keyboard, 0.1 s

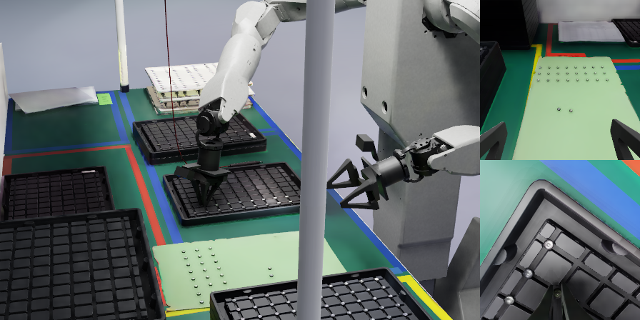R -94 856 1763, -13 98 -16, -78 0 63, 8. L 212 701 1482, -92 32 -22, -23 0 97, 89. Camera 891, 0 39 92, 100 0 0

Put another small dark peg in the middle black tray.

R> x5 L> x1
